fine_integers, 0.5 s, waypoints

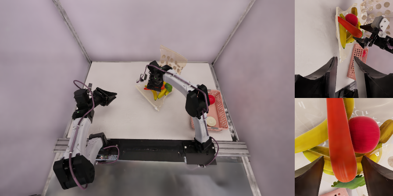R 409 -47 98, 33 17 -93, 93 -20 30, 61. L 277 245 182, 82 -41 -39, 23 -39 89, 27. Camera -122 16 838, 50 2 -87, 2 -100 -1
40852,-4730,9795,22985,19356,5719,6123,27724,24489,18160,18935,8715,8605,2678

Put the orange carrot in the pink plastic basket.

41174,-4745,7841,23105,19288,5300,4438,27737,24479,18174,18928,8726,8617,2608
